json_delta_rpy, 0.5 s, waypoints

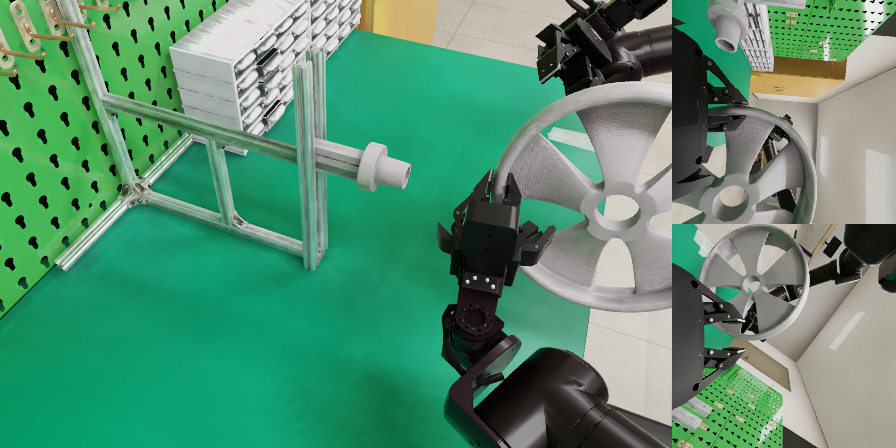R 498 -96 368, -1 99 14, 81 -7 59, 39. L 535 27 286, 13 -98 13, -99 -12 9, 17. Camera 512 571 751, 28 -62 -73, -91 -41 0

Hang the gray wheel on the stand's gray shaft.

{"right": {"position": {"x": 12.4, "y": 11.6, "z": 7.5}, "rotation": {"roll": -1.0, "pitch": 0.2, "yaw": 2.3}, "grip": 0.36}, "left": {"position": {"x": -1.0, "y": -7.0, "z": 3.0}, "rotation": {"roll": -0.1, "pitch": 0.6, "yaw": -3.1}, "grip": 0.00}}
